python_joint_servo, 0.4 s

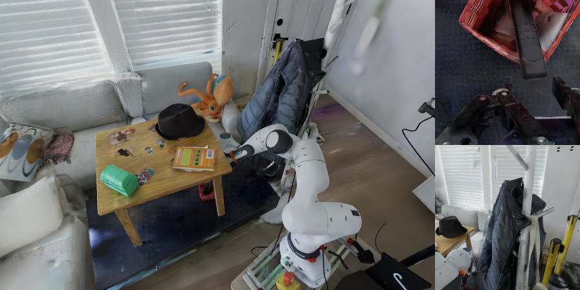R joints -39 77 35 -84 -46 143 96, 650 -64 143, 1 17 -99, 99 12 3, 50. Camera -38 477 1400, 53 -41 -74, -62 -79 0
arm.servo_j([-0.684, 1.337, 0.608, -1.460, -0.807, 2.503, 1.673])
arm.gripper.move(0.050)

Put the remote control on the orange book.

arm.servo_j([-0.644, 1.462, 0.616, -1.324, -0.801, 2.498, 1.607])
